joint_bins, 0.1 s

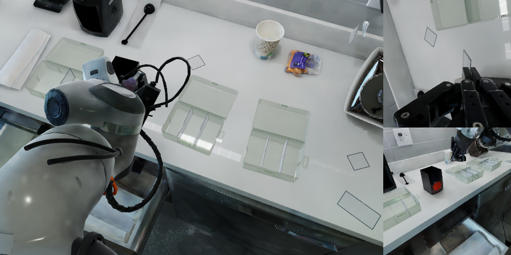R joints -7 -19 10 -154 -73 163 12, 505 24 162, 62 -29 -73, -60 42 -68, 1. Camera -1 -151 962, 45 4 -89, 9 -100 0

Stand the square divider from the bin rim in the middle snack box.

146 125 104 135 159 110 89 0
